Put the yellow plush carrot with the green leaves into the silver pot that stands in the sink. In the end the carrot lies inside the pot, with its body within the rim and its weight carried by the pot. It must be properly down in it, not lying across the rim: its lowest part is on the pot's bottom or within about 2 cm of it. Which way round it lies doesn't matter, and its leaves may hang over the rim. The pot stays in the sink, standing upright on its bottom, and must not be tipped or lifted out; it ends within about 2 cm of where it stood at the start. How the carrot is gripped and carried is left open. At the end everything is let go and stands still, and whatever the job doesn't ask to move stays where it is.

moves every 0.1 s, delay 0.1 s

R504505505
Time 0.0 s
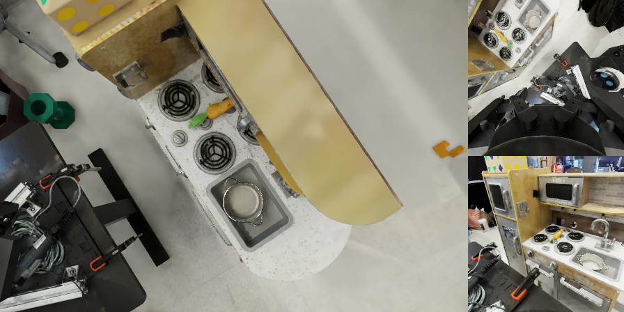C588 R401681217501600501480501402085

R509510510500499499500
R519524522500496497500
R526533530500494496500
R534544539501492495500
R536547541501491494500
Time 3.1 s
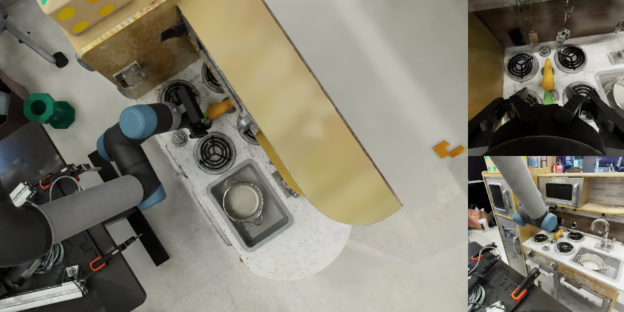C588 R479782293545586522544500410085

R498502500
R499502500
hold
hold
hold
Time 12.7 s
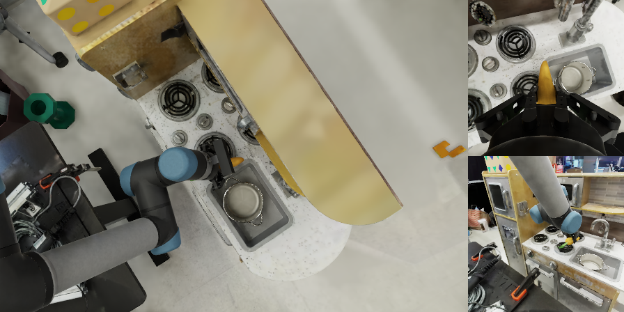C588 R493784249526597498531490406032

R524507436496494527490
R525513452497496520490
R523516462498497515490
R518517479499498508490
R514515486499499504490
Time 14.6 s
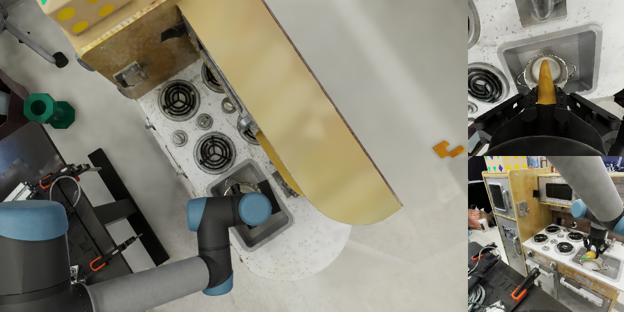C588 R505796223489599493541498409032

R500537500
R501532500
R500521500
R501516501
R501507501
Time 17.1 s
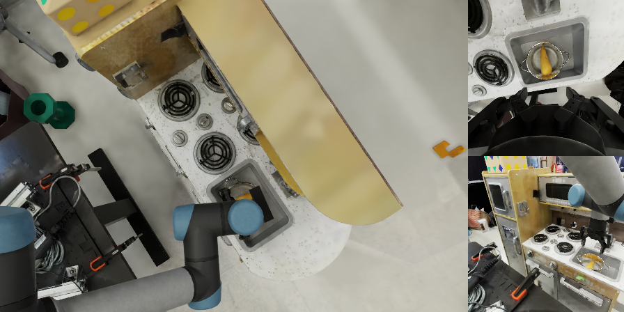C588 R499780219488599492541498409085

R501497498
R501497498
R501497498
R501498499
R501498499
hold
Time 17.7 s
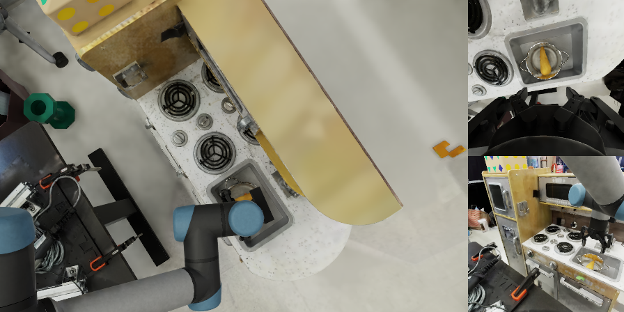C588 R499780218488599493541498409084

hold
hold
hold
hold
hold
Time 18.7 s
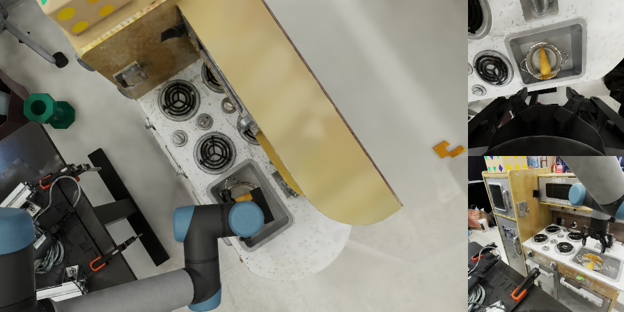C588 R499780218488599493541498409084

done
